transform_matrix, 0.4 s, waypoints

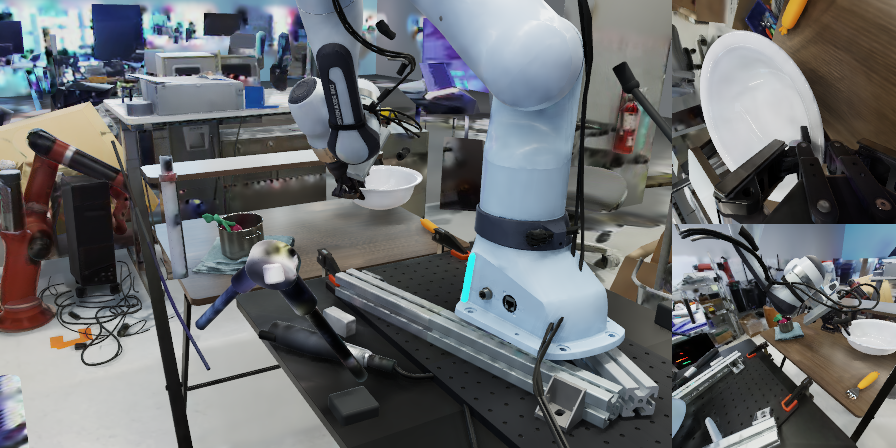R 623 -76 85, 32 -56 -77, -39 66 -64, 12. Camera -597 546 493, 86 -39 -33, -41 -91 0
matrix: -0.866 -0.388 0.315 0.623 -0.500 0.664 -0.557 -0.076 0.007 -0.640 -0.768 0.085; gripper: 0.012

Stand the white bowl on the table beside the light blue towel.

matrix: -0.865 -0.393 0.312 0.527 -0.502 0.682 -0.532 0.042 -0.004 -0.616 -0.787 0.083; gripper: 0.001
